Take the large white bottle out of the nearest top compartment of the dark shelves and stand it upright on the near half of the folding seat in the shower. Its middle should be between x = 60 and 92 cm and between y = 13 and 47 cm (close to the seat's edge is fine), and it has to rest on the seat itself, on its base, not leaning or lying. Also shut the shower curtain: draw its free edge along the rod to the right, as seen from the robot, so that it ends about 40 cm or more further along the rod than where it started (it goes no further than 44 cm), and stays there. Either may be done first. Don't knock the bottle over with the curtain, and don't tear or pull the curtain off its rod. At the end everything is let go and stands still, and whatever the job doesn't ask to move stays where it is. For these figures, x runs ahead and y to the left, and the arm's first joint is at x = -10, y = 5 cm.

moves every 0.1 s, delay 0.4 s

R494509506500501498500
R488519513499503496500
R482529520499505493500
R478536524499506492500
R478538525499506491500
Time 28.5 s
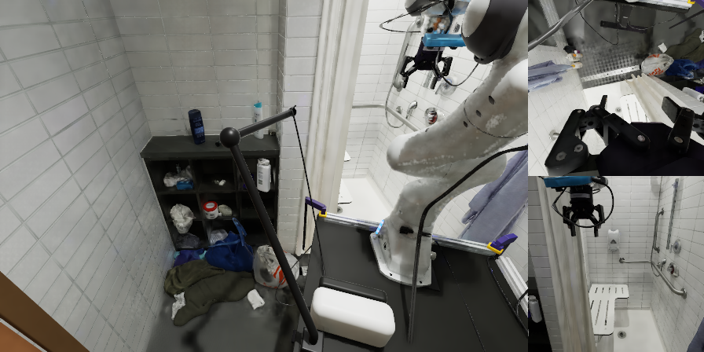C536 R632563465500600497402501520088e600501352

R486529519499505492500
R487528519500505492500
R486528520501505492500
R482532522501505492500
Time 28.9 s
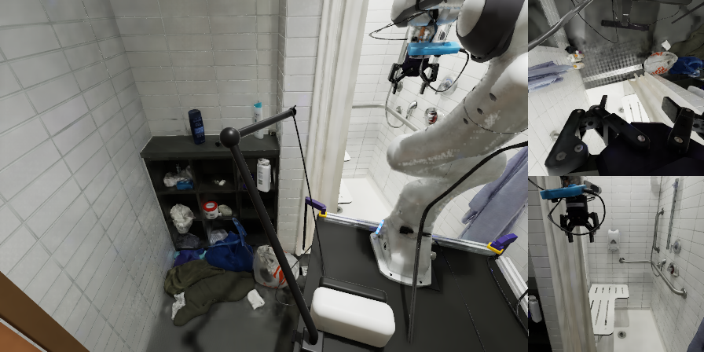C536 R628569469504600496403505523088e599500355

R485526517501504493500
R484528518501504493500
R484529519501504493500
R481533521501505492500
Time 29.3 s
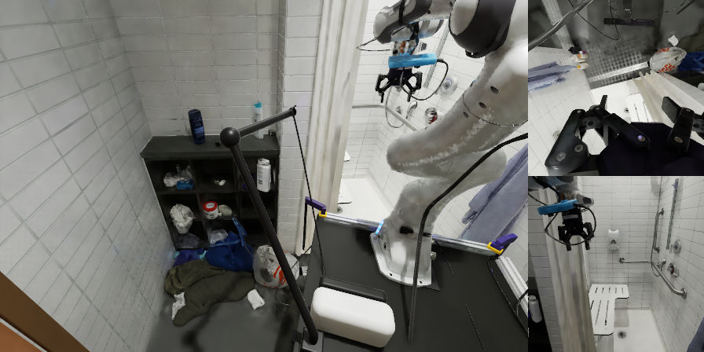C536 R621580476511599494405512528088e599499361

R484527517501504494500
R483528518501503494500
R482529520502503494500
R479532522503503493500
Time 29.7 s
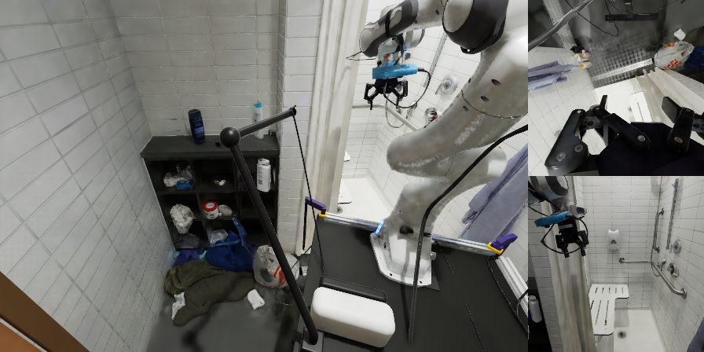C536 R615588481517598494406518531088e599498367

R482525518502503495500
R481527518502503495500
R480527520503503495500
R476530524504502494500
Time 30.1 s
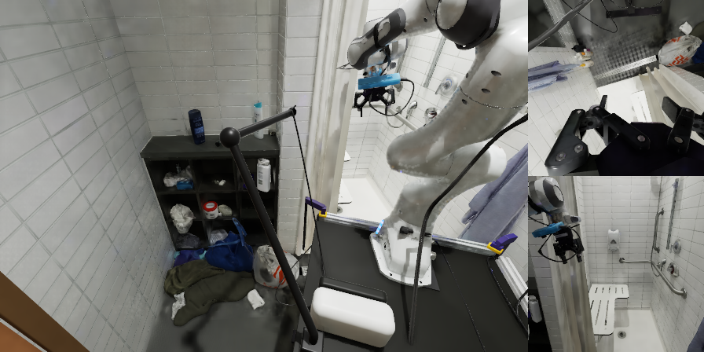C536 R609597486522597494408523533088e600497375

R480524520503502496500
R478526520503502496500
R477527522504501496500
R474530524504501496500
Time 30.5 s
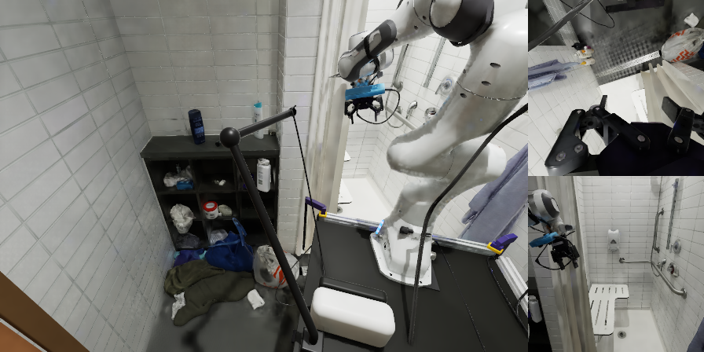C536 R603606490527596496410527536088e601497383

R478524520503501497500
R476526520504501498500
R475527521505500498500
R471531522506500497500
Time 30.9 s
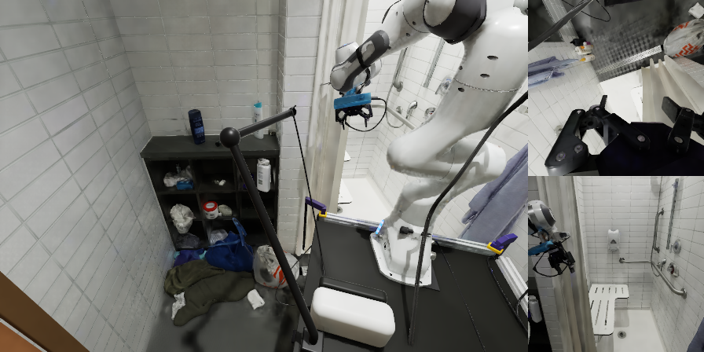C536 R597614495531595498412529537088e602498391

R476525517505500498500
R474527517505499499500
R473527519506499499500
R470530520507498499500
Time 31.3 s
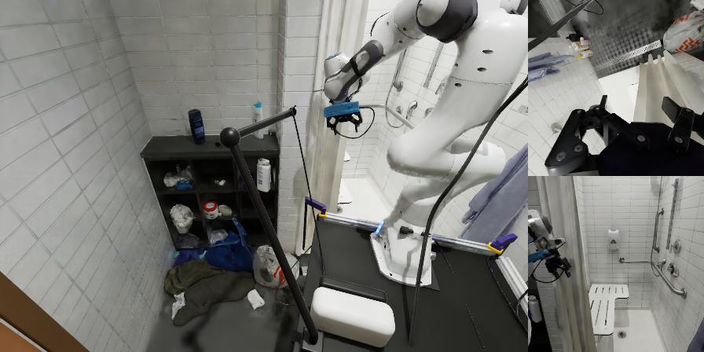C536 R590622499534594502412530537088e603501400

R475525516506499499500
R473527515506498500500
R471527517508497500500
R468530518509496500500
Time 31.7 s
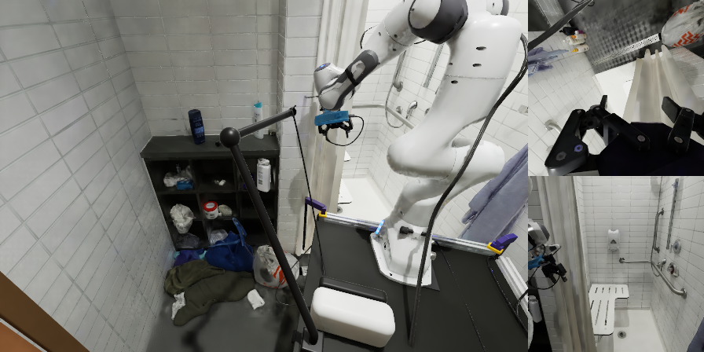C536 R582631503535593507412530537088e603504409

R475525514507497500500
R473526513508496501500
R472527515509495501500
R468530515511494501500
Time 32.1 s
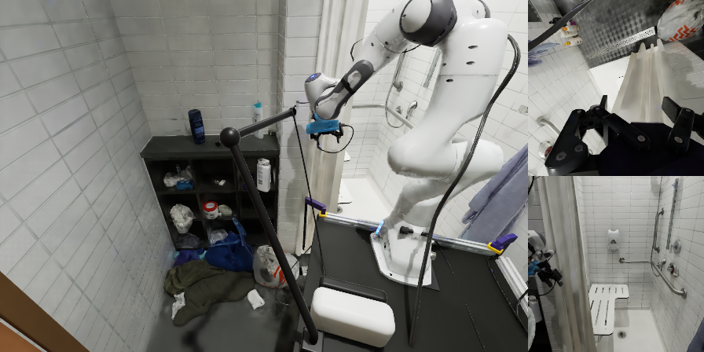C536 R574639506535592514411528536088e602507416

R474524512508495501500
R471525510509494502500
R469526512511492503500
R465528512513491504500
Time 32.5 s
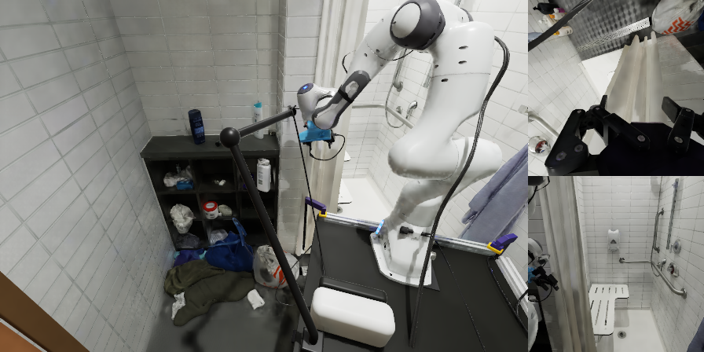C536 R565647509534591524409525533088e599511422

R473523508509493503500
R471524507509493504500
R468524509511491504500
R465525509513490505500
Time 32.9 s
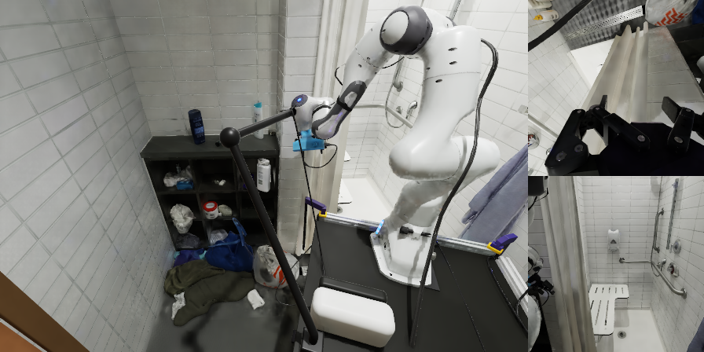C536 R556654510530589535406521528088e596516427

R462529508513489505500
R460531507513489505500
R461530508512489505500
R460531508513489506500
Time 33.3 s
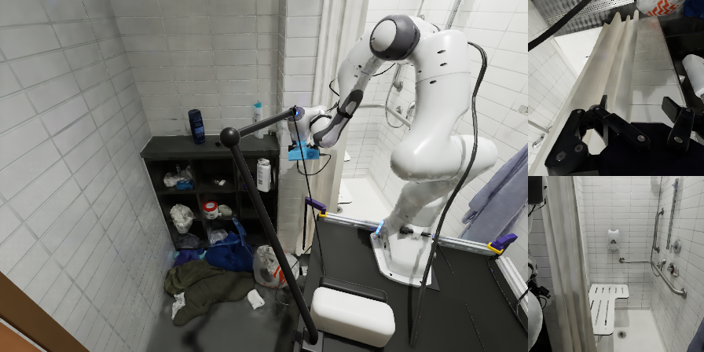C536 R548661511524585546403516521088e591520432

R460531509513489505500
R462530510514489505500
R461530511514490504500
R460530512514490504500
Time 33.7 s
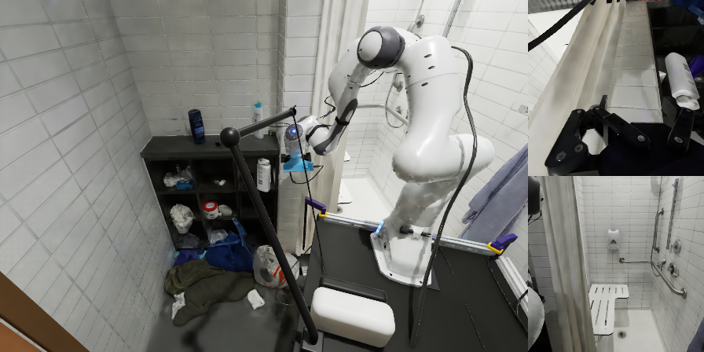C536 R536670512513579559401509510088e585527436

R458530513514489505500
R469522511510492504500
R470522514509493503500
R468521519509493503500
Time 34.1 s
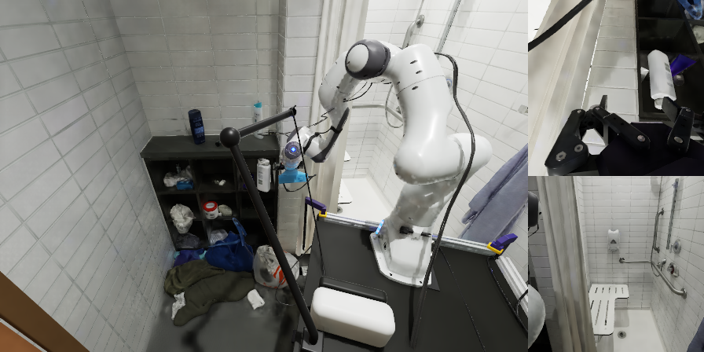C536 R525678513502571570400504498088e579535440

R464521521510493504500e492541514
R469520518508494503500e496538514
R473520518506496503500
R478518519504497502500
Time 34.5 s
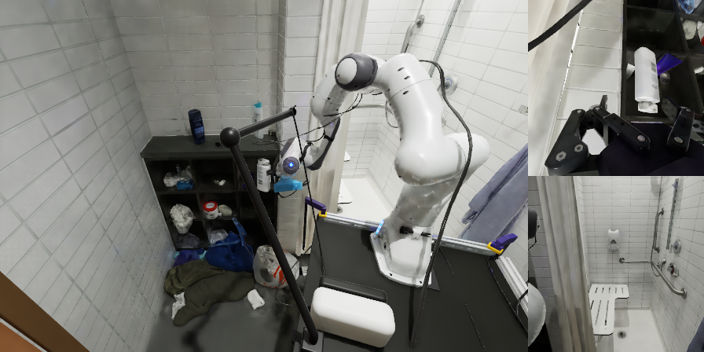C536 R515685515493564577401502489088e574544443

R481514520504497502500
R483511518504497501500
R485509515503497501500e503523508
R487508512503498500500e504520507
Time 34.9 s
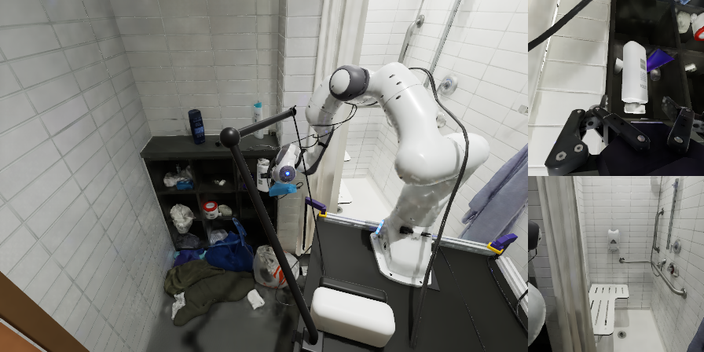C536 R507690519487558581401501483088e572553446

R489507511502498500500
R491507510502498499500
R492507510502498499500
R492507510502498499500
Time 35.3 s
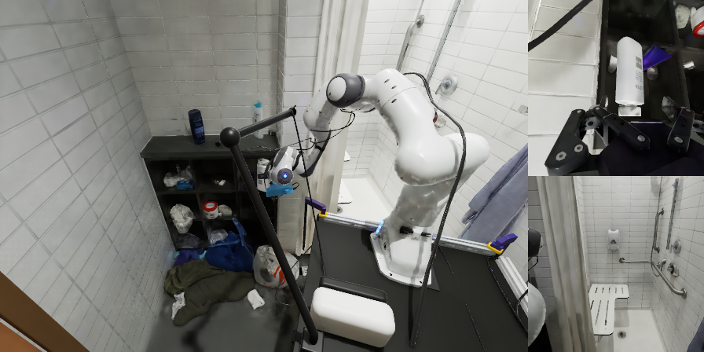C536 R502693523484555582402499481088e571559448

R494505508502498498500
R495504506502498498500
R497503504
R497502503
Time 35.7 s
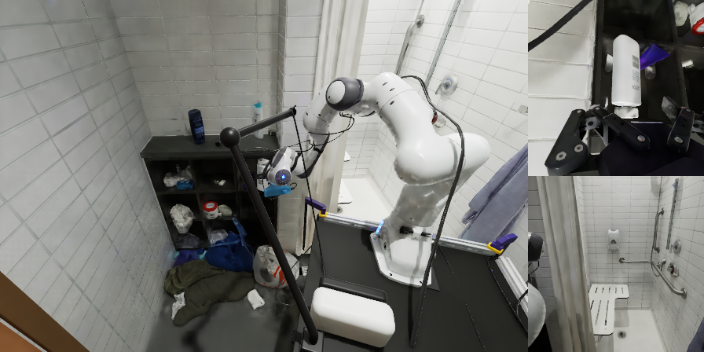C536 R500694525483554582402498481088e572563449

R498502502
R498502502
R499502502
R499501502
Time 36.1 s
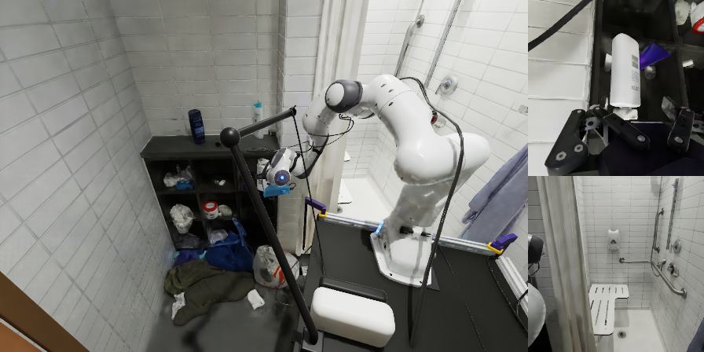C536 R499695526483554583402499480088e571565449

hold
hold
hold
hold
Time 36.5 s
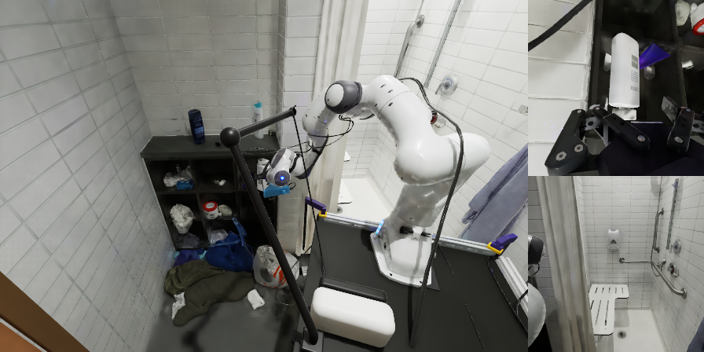C536 R498695527482553583402500479088e571565449

hold
R501504510
R502509520499499500500
R500512529
R499515533498498500500
R495514535498498500500
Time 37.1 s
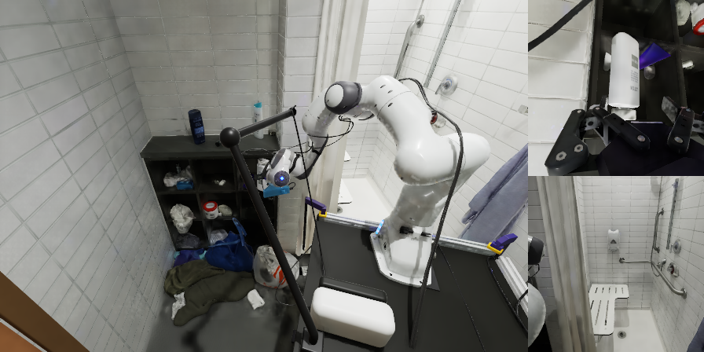C536 R498695527482553583402500479088e571566449

R492513535498498501500
R489511534
R488510532
R490509523
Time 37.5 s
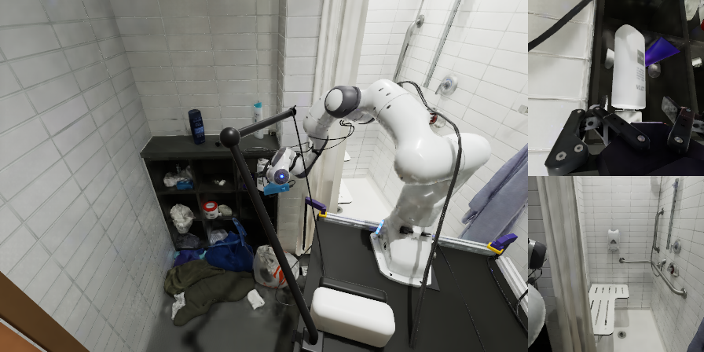C536 R499697535482552584402501479088e573571450

R490508520
R491507518
R492506514
R492505510
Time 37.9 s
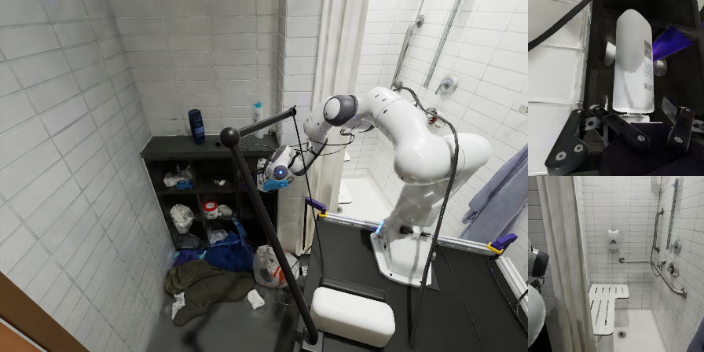C536 R497698545481551584402501478088e573579451

R492504507e491513494
R493504503
R493503501
R493502499498499500460
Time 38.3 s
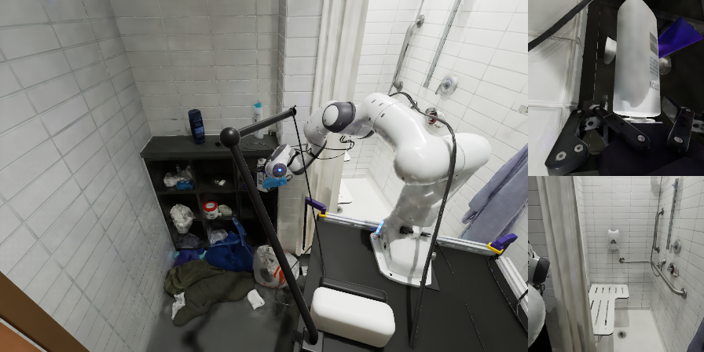C536 R496699551481551584403501478088e573584451

R494502498498499500460
R495502497498499500460
R497502497498499500460
R498504496498499500460
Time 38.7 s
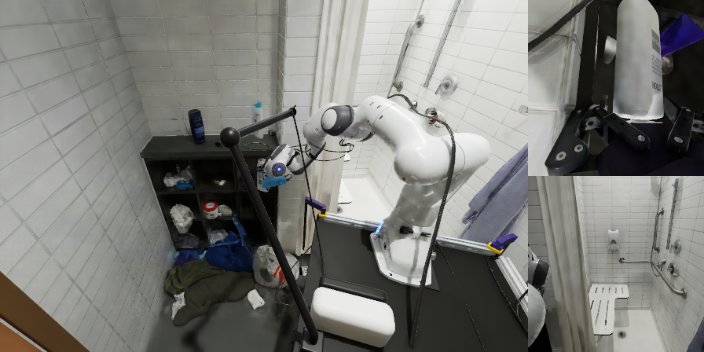C536 R496700553481552584402500478087e572587450

R499506494498499500460
R501507494497500500460
R502508493497500500460
R502508493497500500460
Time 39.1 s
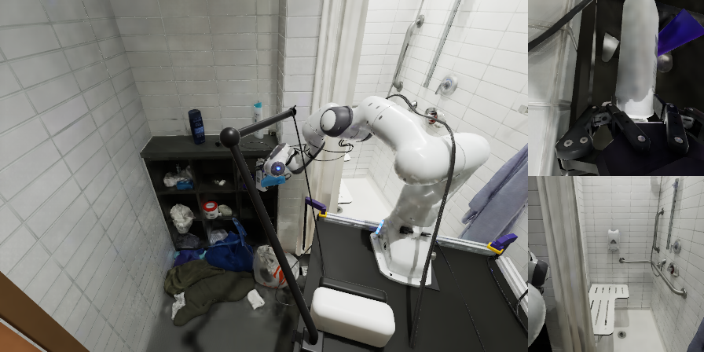C536 R495699554481551584403500477057e571587450

R502508493497499500460
R502508493
R502508493
R502508493
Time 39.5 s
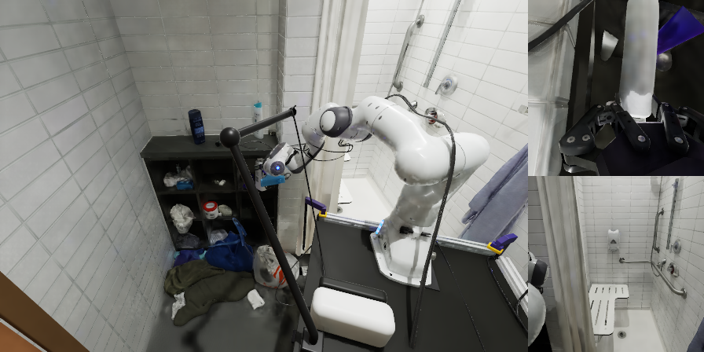C536 R494698554481551584403500477050e571587449

R502508493
R503504489
R504500486
R504497485
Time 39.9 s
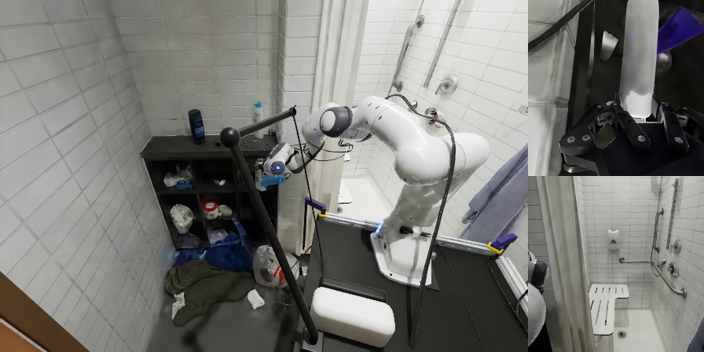C536 R494698554480551584403500477049e571587449

R504493485
R505493487
R506493490
R506493492
R507493494
R507493495
R506493495
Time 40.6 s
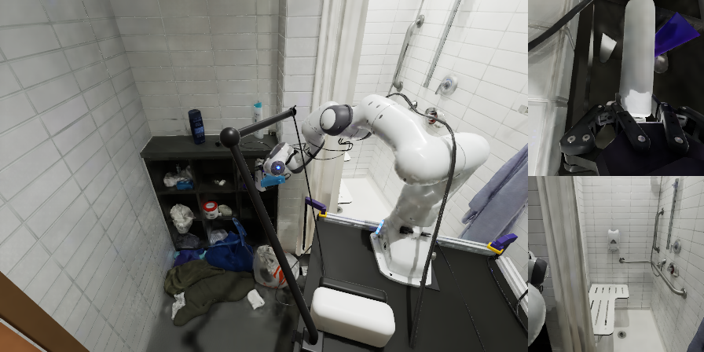C536 R493698552480553583403501476048e571585450

R503493496
R500494496
R498495497
R497497498
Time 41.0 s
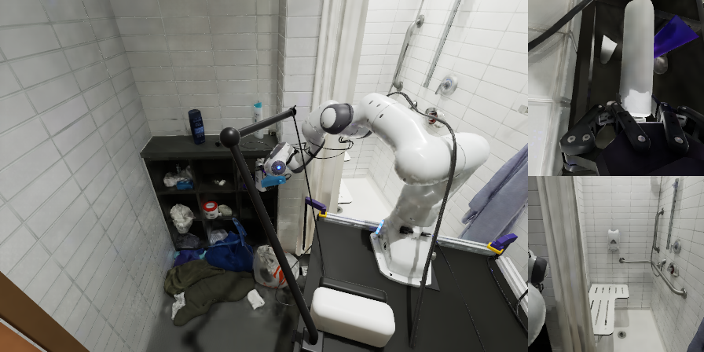C536 R495698551480553582403500476047e571584450

R498499500
hold
R498501501
R498501501
